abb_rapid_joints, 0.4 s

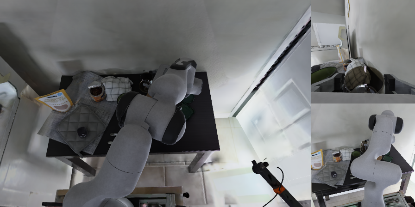R joints -29 53 2 -88 75 94 -92, 650 -124 142, 33 92 -19, 93 -35 -8, 72. Camera 1 -162 1105, 46 0 -89, 0 -100 0
MoveAbsJ [-29.5,53.3,1.8,-88.3,75.3,94.3,-92.1], vmax, fine, tool0;
g_MoveTo 72.1;

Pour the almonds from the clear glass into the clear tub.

MoveAbsJ [-31.6,29.1,-3.7,-124.2,77.5,100.1,-81.7], vmax, fine, tool0;
g_MoveTo 61.3;
